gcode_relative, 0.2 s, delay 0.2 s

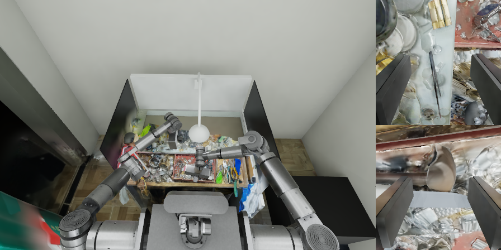R 434 -20 -42, 22 6 -97, 16 98 10, 38. L 603 120 74, 3 -7 -100, -100 0 -3, 41. Camera -96 13 1143, 63 2 -77, 3 -100 0

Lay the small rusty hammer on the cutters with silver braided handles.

T1 G91 G1 X0.6 Y-0.3 Z-1.0 A0.0 B0.0 C0.0 S35.8
T2 G91 G1 X0.0 Y0.0 Z0.0 A0.0 B0.0 C0.0 S40.2
